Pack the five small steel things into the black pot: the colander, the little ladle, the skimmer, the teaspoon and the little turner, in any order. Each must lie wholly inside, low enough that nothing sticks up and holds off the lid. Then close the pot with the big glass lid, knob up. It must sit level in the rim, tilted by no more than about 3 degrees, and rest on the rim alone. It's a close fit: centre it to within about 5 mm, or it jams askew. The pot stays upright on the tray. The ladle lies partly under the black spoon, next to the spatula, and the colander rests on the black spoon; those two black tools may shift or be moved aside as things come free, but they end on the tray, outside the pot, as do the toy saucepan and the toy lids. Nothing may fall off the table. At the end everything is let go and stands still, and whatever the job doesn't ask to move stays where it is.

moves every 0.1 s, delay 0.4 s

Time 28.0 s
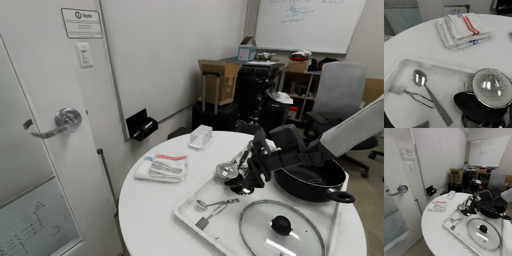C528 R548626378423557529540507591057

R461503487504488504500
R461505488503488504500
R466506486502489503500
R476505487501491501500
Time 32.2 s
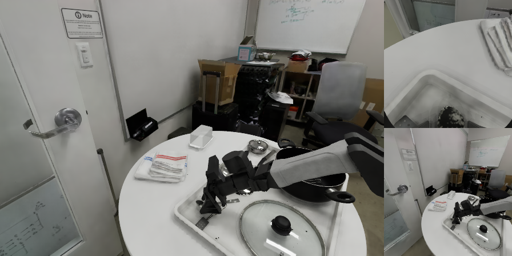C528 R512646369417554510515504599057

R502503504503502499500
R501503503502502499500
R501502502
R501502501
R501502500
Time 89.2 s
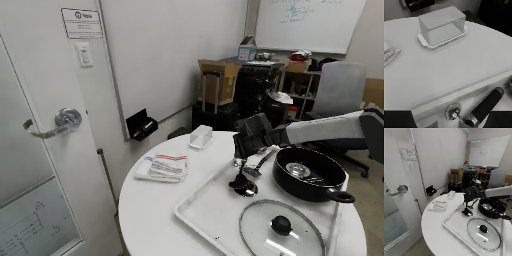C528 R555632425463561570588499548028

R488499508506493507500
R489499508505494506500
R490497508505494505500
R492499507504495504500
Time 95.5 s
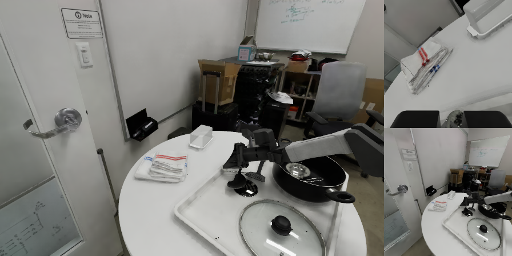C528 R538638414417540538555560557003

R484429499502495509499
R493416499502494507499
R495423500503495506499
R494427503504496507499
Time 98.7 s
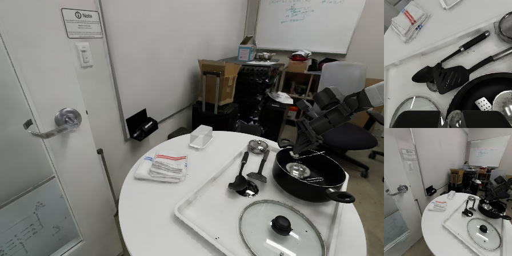C528 R598607394439574526572540557002

R512475508511500496499
R510474509510500497499
R508473509510500497499
R508474509510500498499
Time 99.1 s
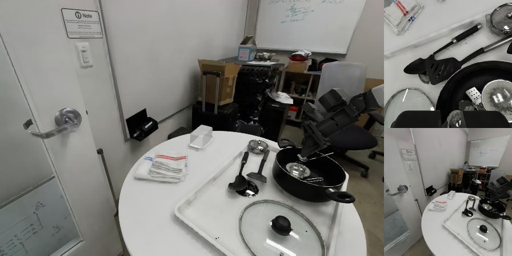C528 R604608392443578526574535558002

R509474508510500498499
R507474508510499498499
R504473510510499499499
R501472511510499499499
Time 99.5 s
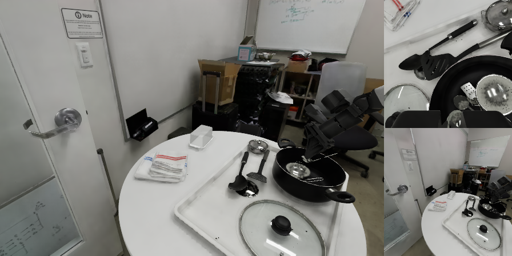C528 R608609391445579526575532558002

R500472511510500500499
R499472511510500500499
R499472511510500500499
R498473511509500500499
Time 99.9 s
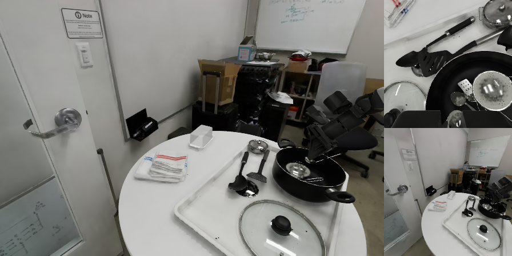C528 R610610391447580526575531559002

R498481508507500500499
R498491504504500500499
R498498502
R498501501
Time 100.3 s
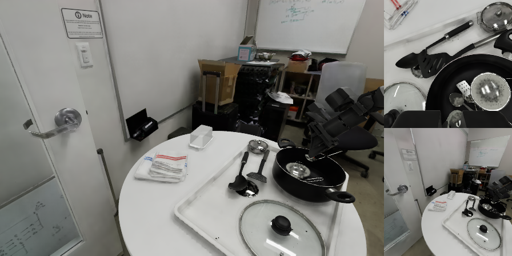C528 R610606392447580529575528560002

R498501501
R498500501
R499500502
R499500502
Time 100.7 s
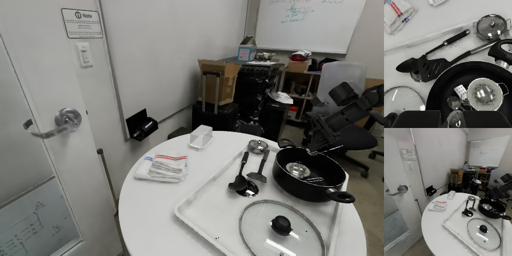C528 R611603394448578533576525561002

R499500502
R498500501
R499500501
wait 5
R498516500
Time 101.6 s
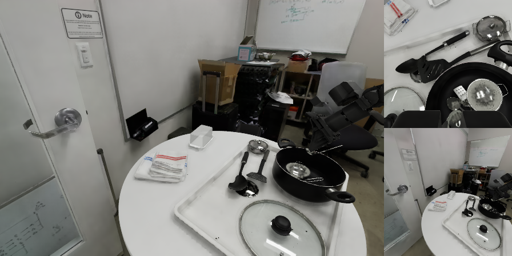C528 R610603394447578534576525561002

R497530500
R498545499
R499558495497500499499
R500551493496500499499
R499548495497500499499
R498545499
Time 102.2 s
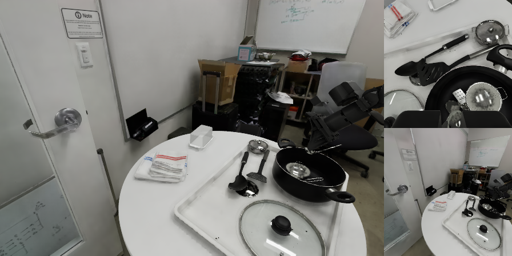C528 R610604396446576536575524561002

R497537500
R499541495
R500540494
R500539495
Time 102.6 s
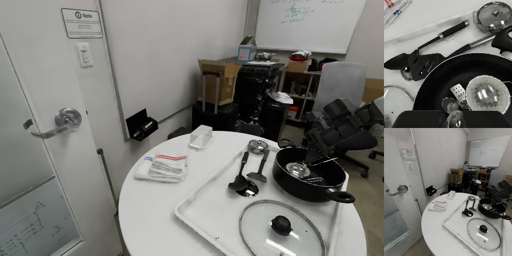C528 R610617394447578534575524561002

R500533493
R501530492
R501527493
R501526493
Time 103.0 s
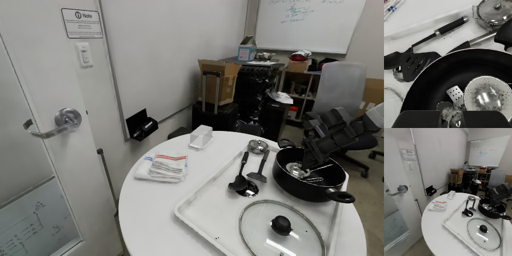C528 R610626395447577535575524561002

R502527491497500499499
R502526489496500499499
R502525490496500499499
R502524490496500499499
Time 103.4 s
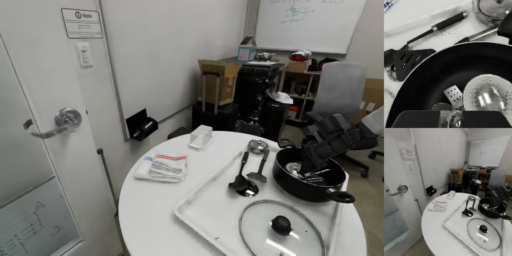C528 R610631395446576536575524561002

R502524489496500499499
R502522489496500499499
R503521489496500499521
R503520488495500499521
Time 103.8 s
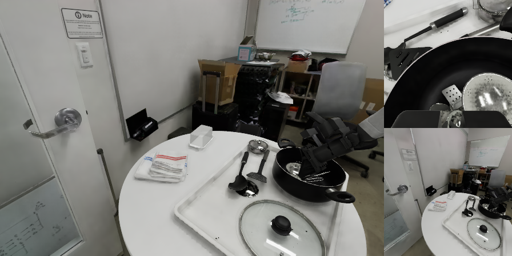C528 R610634395446576536575524562002

R503519488495500498518
R503518488495500498500
R503517488495500498500
R503515489495500499500
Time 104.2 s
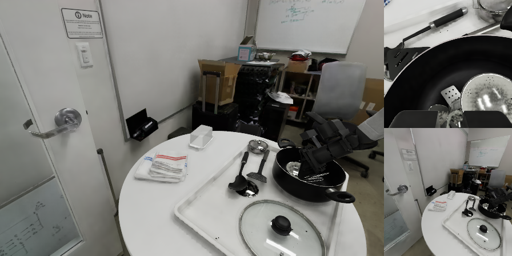C528 R610636396446576537575523562014

R502510492496500499500
R500504496
R499500498
hold
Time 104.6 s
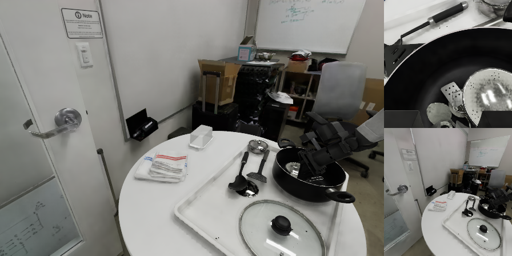C528 R610639394447577535575524561023

hold
hold
R500484499
R500469499
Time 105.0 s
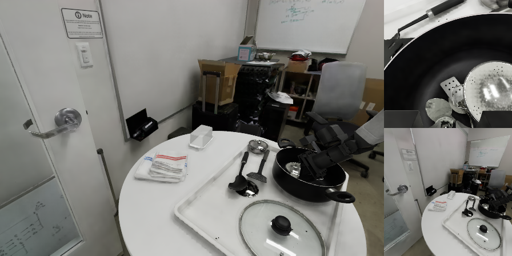C528 R611640393447578534575525561023

R499446500
R497422505
R496430509505500502500
R492434502504499501500
R490441493501498498500
R484453479497496491500
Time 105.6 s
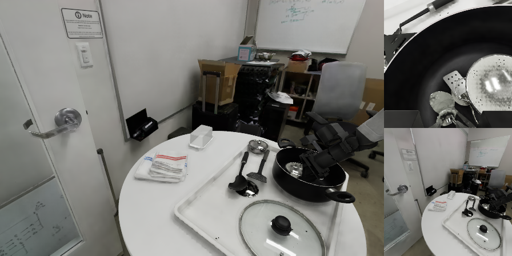C528 R612636390449580530576526560023

R477459475498494487500
R481468482500496488500
R485479478499497487500
R488485476498498486500
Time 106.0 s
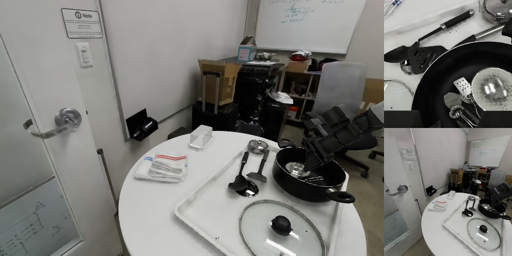C528 R609621389448580530574525562023

R486485477499498485500
R480486477501498487515
R477491474501498488515
R480498472500499487508
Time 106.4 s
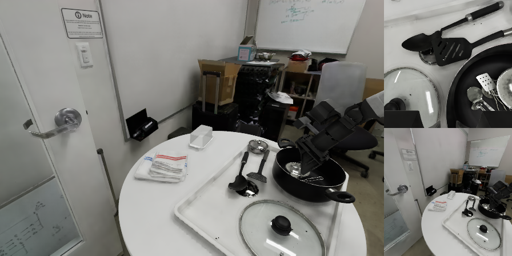C528 R600616378456587520570520568023

R490498484500501490500
R489502485500502490514
R487505482499502490514
R482507477499501489507
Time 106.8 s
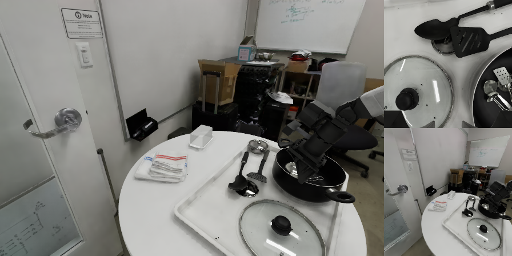C528 R593615367466593515567513573039

R485504482500500492500
R484504480500500492514
R486504484500501492514
R484505486501501492508
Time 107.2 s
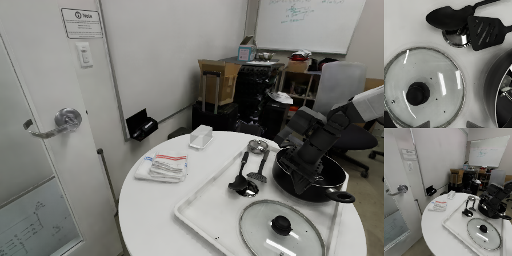C528 R588617359475596512566508574053

R486505487501501492500
R491502490501501494500
R494503495501502496500
R496503500502503498500
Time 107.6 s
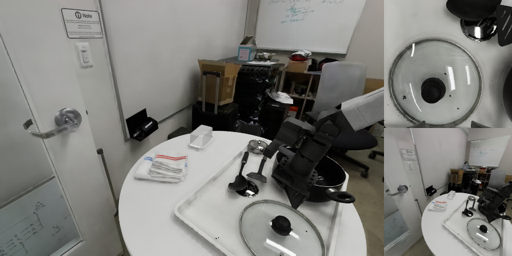C528 R582620351482598509564505577067

R494505502502502499500
R493505503503502500500
R491504503503502501500
R490503503503502502500
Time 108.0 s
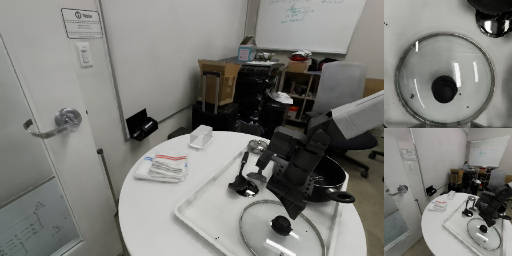C528 R579622345487599507562502578066

R489503503503502502500
R489504504504502502500
R489503506504501502500
R489501508504501503500
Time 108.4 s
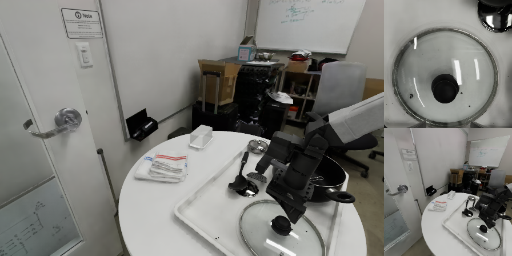C528 R579625343490599506563502578066

R489499510504501504500
R489498511504502504500
R489498511504502504500
R490498511504502504500
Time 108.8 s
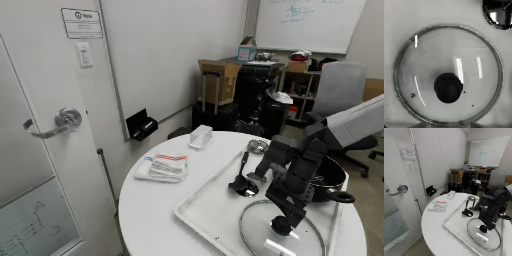C528 R579626341491599506563501578066

R490498510504501503500
R493498508503501502500
R495498505
R499500502
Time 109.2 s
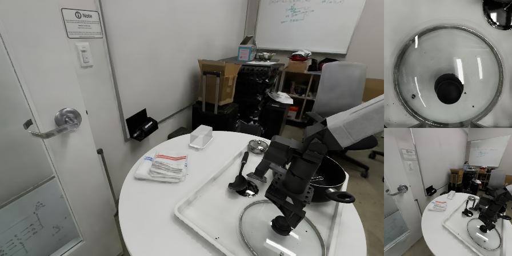C528 R578626341490599506563501577066

hold
hold
hold
hold
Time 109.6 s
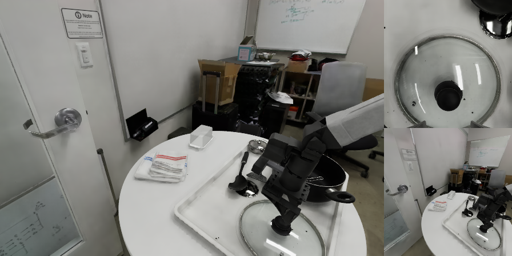C528 R576626344488599510564500577066

hold
R495507505
R490514509
R490515509
R495517504
R499514503
R498513503
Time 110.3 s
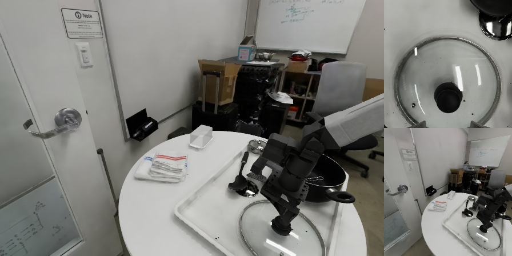C528 R574627345488599510564500577066

R498510503
R498508503
R499507502
R499508502
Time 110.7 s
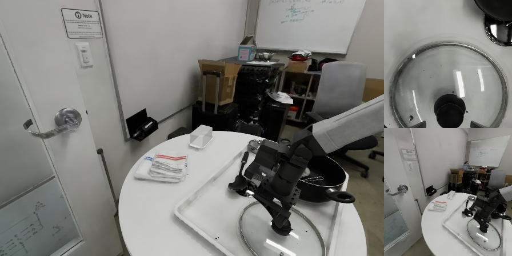C528 R572633346489599509564500577066

R501510501
R503512500
R505510499
R506508498
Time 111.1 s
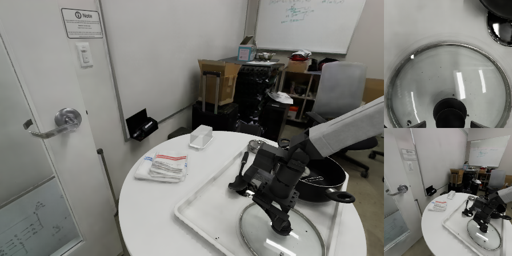C528 R572635346489599509564500577066

R506506498
R507505497
R508505497
R508505497
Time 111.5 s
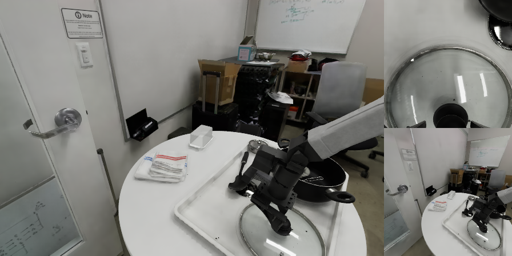C528 R571637347487599510564500577066

R507504498
R503501499
hold
hold
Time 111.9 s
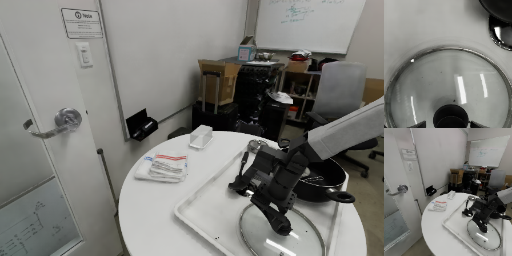C528 R571637346487599510564500577066

R501499501500500500460
R501498501500500500460
R500498500500499501460
R499498499500499501460
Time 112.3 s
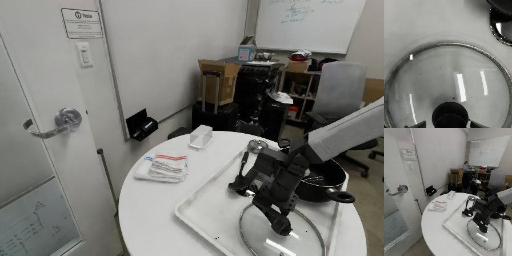C528 R572638346488599509564500577066

R499498499499499501460
R499498499499499501460
R499498499
hold
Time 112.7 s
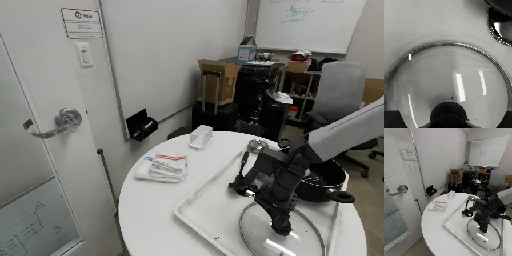C528 R573638346489599510564499577042

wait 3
R493491500500499503490
R487484501500499506490
R482468501500499508490
R477452501500499510490
R477436499500499510490
R478422498500499510490
R479426500502500510490
R479417501503502510490
R480431501503502509490
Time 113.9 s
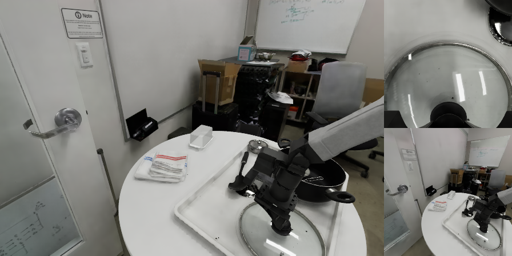C528 R573638346488599509564500577042

R483423499502504507490
R485413499502506507490
R485420499503506508490
R484431501503505509490
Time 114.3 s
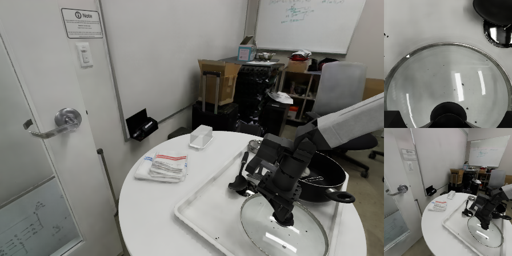C528 R572627346486599509564502577042

R486425500504507509490
R494419506504509508490
R495425506504508507490
R500416512505510508490
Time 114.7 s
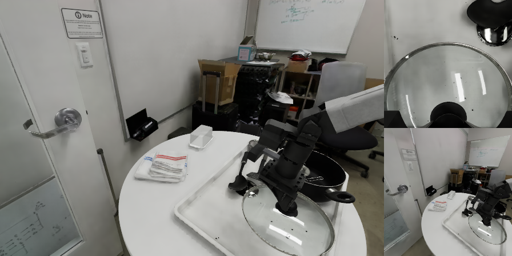C528 R571616345486599509565503576042

R498428512505509509490
R506439522505510508490
R514449529505510508490
R519454536506511507490
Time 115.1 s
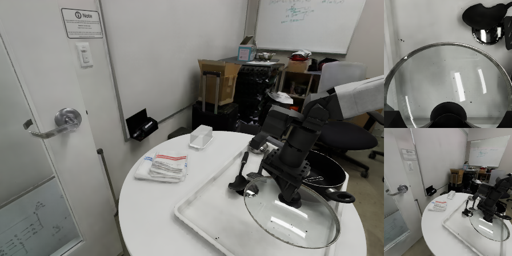C528 R571606345486599509568503574042

R513456528506508507490
R514456527507507507490
R515458526507505507490
R519459531507506507490
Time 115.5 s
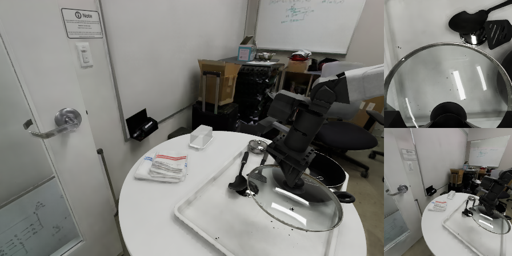C528 R575600352485598511573504568042

R513461524507504506490
R515462529507505507490
R515462531508505507490
R517462535508506507490
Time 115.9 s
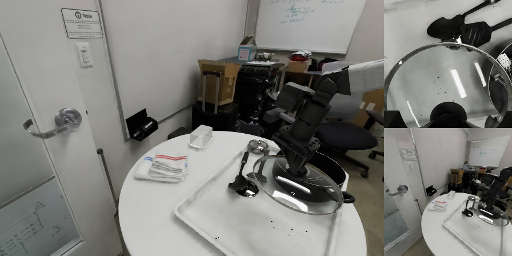C528 R582598361485598513579504562042

R510462528508504507490
R511464530508504507490
R511466532508503506490
R514467537508503506490
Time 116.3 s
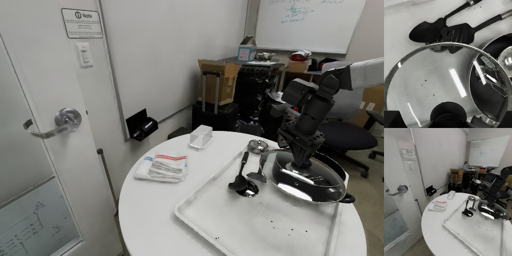C528 R590598370486598515582503557042

R508468533508503506490
R510471536508503505490
R511477536506503504490
R515482538505503503490
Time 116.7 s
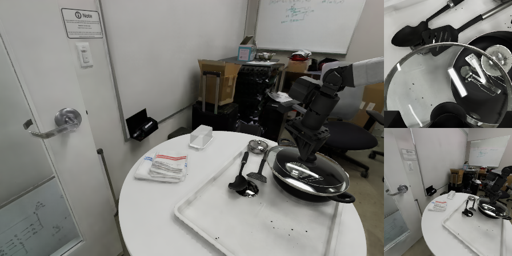C528 R598597377488598516585502552042

R511485531504503502490
R515488529503503501490
R513487526502502501490
R511486527503502502490
